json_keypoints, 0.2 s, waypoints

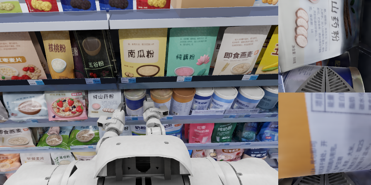R 654 -37 112, 98 9 -18, -17 -2 -98, 0. L 583 106 112, 98 -13 -17, 17 -3 99, 0. Camera -104 2 795, 76 1 -65, -1 -100 -2
{"right": {"points": [536.8, -48.0, 132.7, 656.2, -37.2, 121.5, 652.7, -37.6, 101.8]}, "left": {"points": [465.8, 122.2, 132.8, 584.7, 105.8, 122.1, 581.3, 106.3, 102.4]}}

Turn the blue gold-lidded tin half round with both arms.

{"right": {"points": [531.9, -38.5, 133.7, 651.3, -27.7, 122.6, 647.8, -27.9, 102.9]}, "left": {"points": [469.7, 114.9, 133.1, 588.4, 98.3, 122.2, 585.0, 98.7, 102.5]}}
